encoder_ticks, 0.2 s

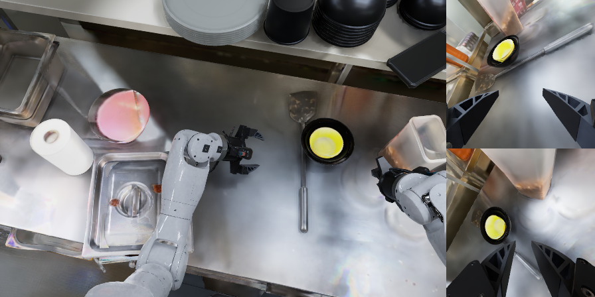R joints -22 -13 19 -110 161 5 -66, 464 -295 211, 45 8 -89, -67 -63 -39, 29. L joints 67 -90 -90 -81 47 -11 -78, 526 31 97, 35 -69 -63, -87 0 -49, 90. Camera 87 45 1081, 40 9 -91, 22 -97 0
1801,1897,2262,796,3879,2099,1302,29,2816,1025,1023,1126,2581,1922,1158,90

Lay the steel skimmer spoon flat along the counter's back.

1801,1897,2262,796,3879,2099,1302,30,2731,981,1169,1218,2689,1810,1173,90
